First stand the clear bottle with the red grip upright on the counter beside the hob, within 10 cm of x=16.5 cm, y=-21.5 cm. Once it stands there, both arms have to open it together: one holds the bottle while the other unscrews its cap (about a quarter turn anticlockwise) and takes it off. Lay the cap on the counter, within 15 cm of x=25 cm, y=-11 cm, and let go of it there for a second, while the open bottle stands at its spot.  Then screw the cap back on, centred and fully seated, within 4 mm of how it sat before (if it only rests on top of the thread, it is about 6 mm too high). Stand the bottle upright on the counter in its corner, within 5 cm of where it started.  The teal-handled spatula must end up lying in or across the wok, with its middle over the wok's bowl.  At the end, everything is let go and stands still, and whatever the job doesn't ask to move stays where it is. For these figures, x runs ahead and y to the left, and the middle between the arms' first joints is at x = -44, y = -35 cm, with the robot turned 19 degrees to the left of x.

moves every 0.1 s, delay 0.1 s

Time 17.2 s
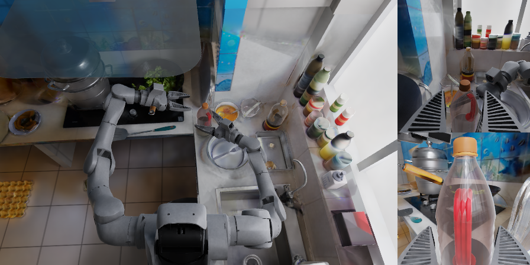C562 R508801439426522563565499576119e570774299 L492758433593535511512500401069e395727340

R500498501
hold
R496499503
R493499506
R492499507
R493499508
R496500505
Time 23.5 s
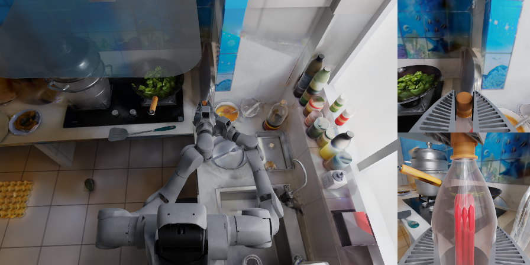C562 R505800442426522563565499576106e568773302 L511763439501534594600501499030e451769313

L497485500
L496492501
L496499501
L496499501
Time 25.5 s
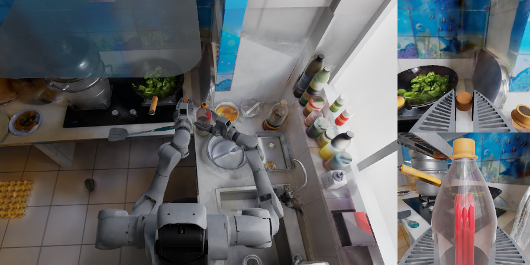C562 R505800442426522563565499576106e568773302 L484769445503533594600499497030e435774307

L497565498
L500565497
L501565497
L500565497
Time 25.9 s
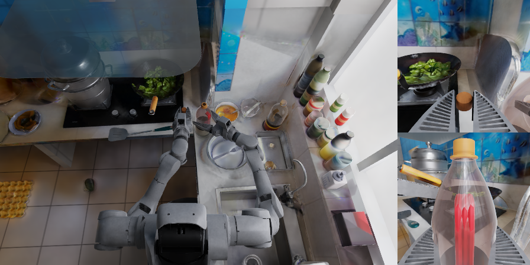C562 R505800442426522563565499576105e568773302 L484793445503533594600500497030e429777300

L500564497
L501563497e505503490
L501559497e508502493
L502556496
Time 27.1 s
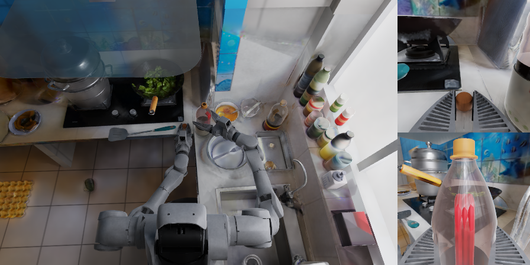C562 R505800442426522563565499576105e568773302 L483831445503534594600500497030e431778298

L503502498
L503502498
L503502498
L501501499
hold
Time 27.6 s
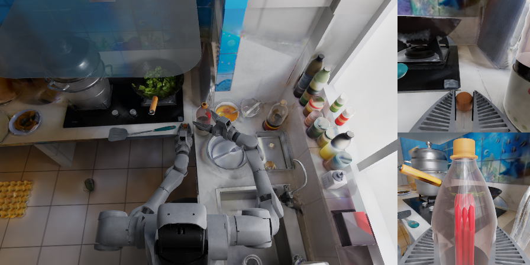C562 R505800442426522563565499576105e568773302 L483831444503534594600500497030e431778298

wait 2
L501501499499500500526
L501501499499500500526
L500501499500500500523
L498501500500500500505
L498501500
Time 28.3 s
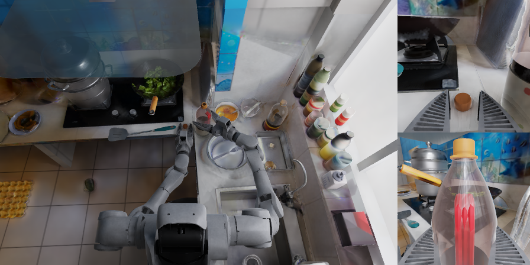C562 R505800442426522563565499576105e568773302 L484831444503534594600500496053e431778298

L498501500
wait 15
L499500500500500500460
L499500500500500500460
L501501500500500500463
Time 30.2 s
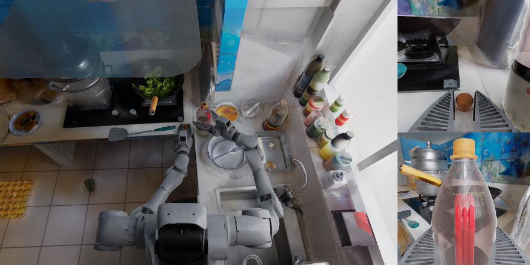C562 R505800442426522563565499576105e568773302 L483831444503534594600500497030e430778298

L501500500500500500470
L501500500500500500470
L501501500500500500470
hold
hold
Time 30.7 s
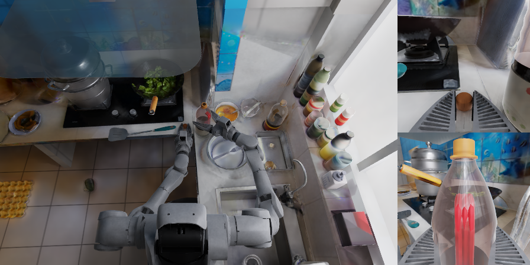C562 R505800442426522563565499576105e568773302 L483831444503534594600500497030e430778298

L500487500
L500473500
L499453501
L499443501
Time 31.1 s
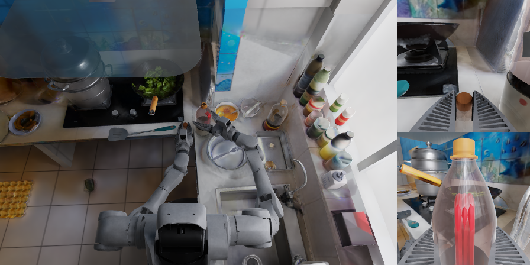C562 R505800442426522563565499576105e568773302 L484824444503535594600500496030e430778297

L499438501
L499438501
L499437502
L499435503e514498507
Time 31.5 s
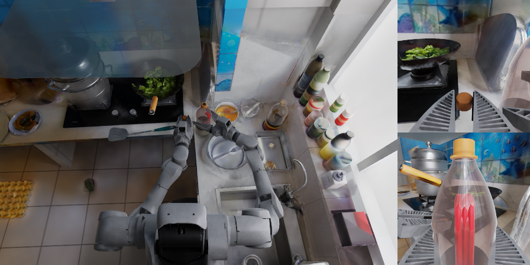C562 R505800442426522563565499576105e568773302 L484800443503536593600501496030e431778297

L499433503e518497511
L500433503
L501432503
L503432503
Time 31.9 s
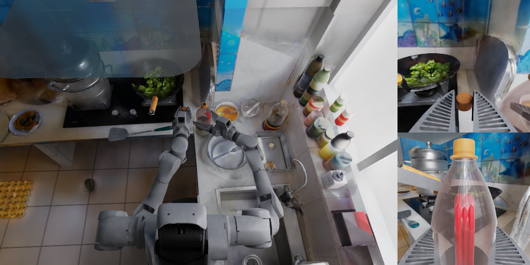C562 R505800442426522563565499576105e568773302 L484777443503536593600501496030e438776302

L520441500
L535450496502498499490
L548469493
L551486493501498499490e535487506
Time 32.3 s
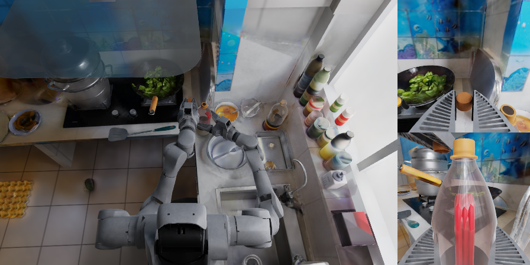C562 R505800442426522563565499576105e568773302 L497760441502535594600501497030e449771308

L541494495
L532495496501498499490
L516495499
L503493502
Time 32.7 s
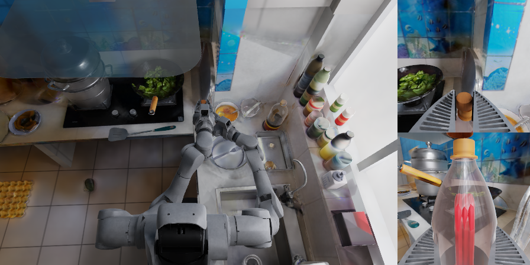C562 R505800442426522563565499576105e568773302 L511760438501536593600500499030e458768309

L497493503
L496493502
L496494502
L496494502
L498495502
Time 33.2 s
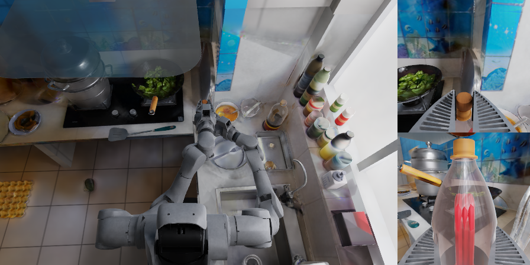C562 R505800442426522563565499576105e568773302 L511760439501535594600500499030e459768309

L499496501
L499498501
hold
hold
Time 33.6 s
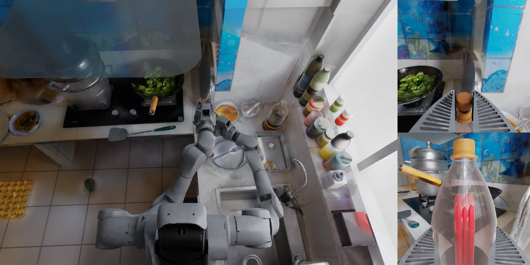C562 R505800442426522563565499576105e568773302 L510759439500535594600500500030e458768309

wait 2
L500507500
L501515500
L502519499
L501517498
L501514498
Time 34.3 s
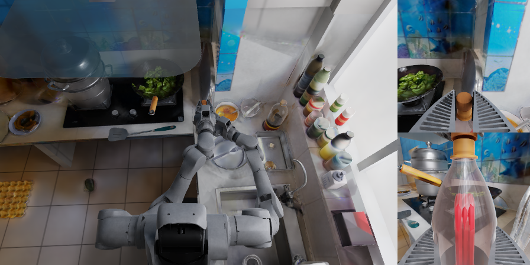C562 R505800442426522563565499576104e568773302 L510763440500534594600499500030e456769308

L502512498499502501490
L501510499499507501490
L501507499499510500490
L501505499500512500490
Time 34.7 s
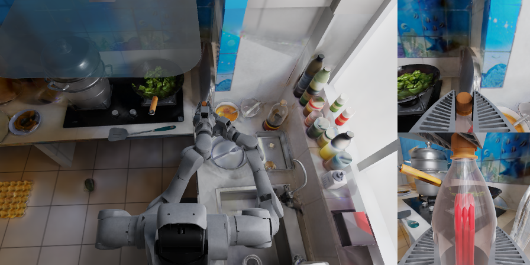C562 R505800442426522563565499576104e568773302 L511765439507534594600500492030e451771308

L501504498500512500490e463504509
L500504498499514501490e457502512
L500503499500517501490
L501502499500519501490
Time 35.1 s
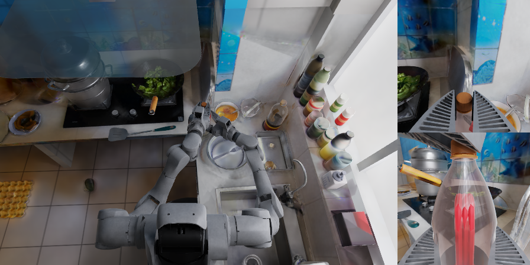C562 R505800442426522563565499576104e568773302 L511766439526534590596499473030e436772312

L500503499500519501490
L500502499500519501490
L500502499500519501490
L500502499500520501490
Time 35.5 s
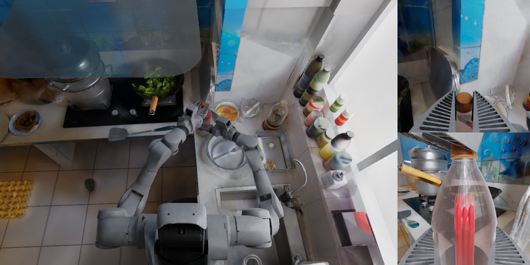C562 R505800442426522563565499576104e568773302 L512766439549534580585500448030e417767316

L500502499500520501490
L499501499500519501490
L499501499499519500490
L499501499499519500490
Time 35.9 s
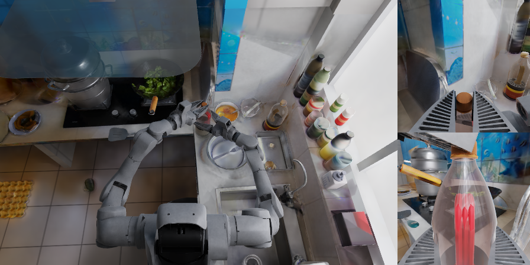C562 R505800442426522563565499576104e568773302 L512766438570534563567500426030e401756322

L499501499499519500490
L499501499500519500490
L499501499500519500490
L499501500499519501490
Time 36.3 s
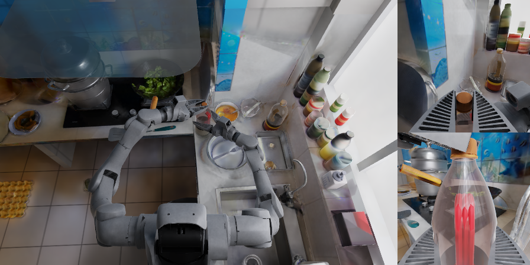C562 R505800442426522563565499576104e568773302 L513766437584533542544501410030e396744330

L499500500499519501490
L499500500500519500490
L499500500500518500490
L499500500499514501490
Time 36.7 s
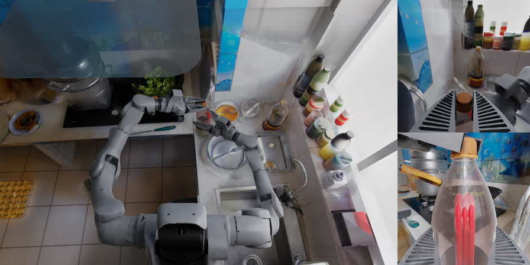C562 R505800441426522563564499576104e568773302 L512766436593533517518501402030e401732341

L500500501499511501490
L500500501500506500490
hold
hold
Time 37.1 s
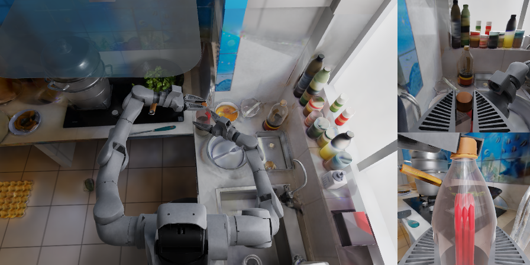C562 R505800441426522563564499576104e568773302 L512766436594534508509500400030e409725348

hold
hold
R500500500500500500518 L500501500500500501531
R500500500500500500518 L500501500500500501531
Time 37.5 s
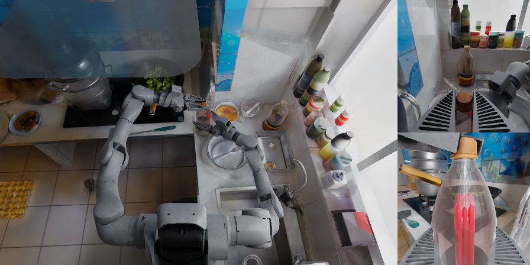C562 R505800441426522563564499576105e568773302 L512766436594534508508500400032e409725348

R500500500500500500516 L500501500500500500527
R500497501 L500500500500500500505
R500497501
R500497500
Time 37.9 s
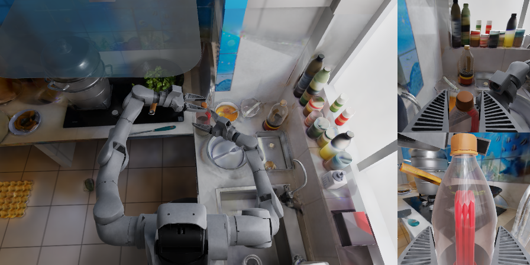C562 R505801441426522563564499576119e568773302 L512766437593535508509500400058e408725348

R500498500
R500498501 L492497499
L483494498
R503489498 L470489497
R506479496 L463487496
R508470495499502499500 L461486497
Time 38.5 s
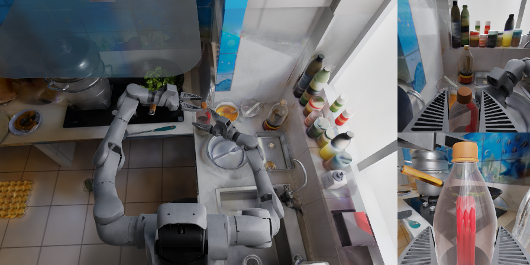C562 R505796441425522563564499577119e570773300 L502763436593535508508501400058e403723346

R507465495498504499500 L462487497e479485493
R504462495497506498500 L470489497e483484495
R502464496496508497500 L474487502
R500463496497508497500 L487491501
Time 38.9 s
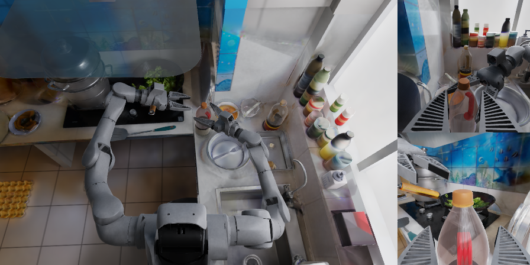C562 R508781440432526568571499571119e574772298 L490759434593535508509500400058e397720344

R500463496497507498500 L496495500
R500470497497506498500 L499497500
R500475499498505498500 L500497500e498490501
R499485500 L500497500e498491501
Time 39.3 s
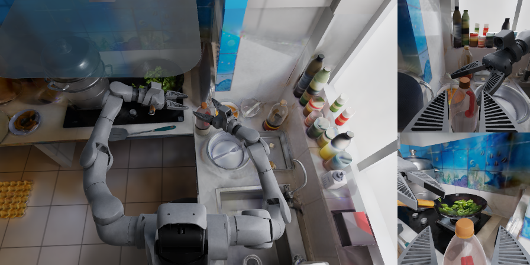C562 R508769439440531573577499564119e575772299 L490759433593535507508499400058e396718344

R499493500 L496494504
hold
L501505497
L501505498
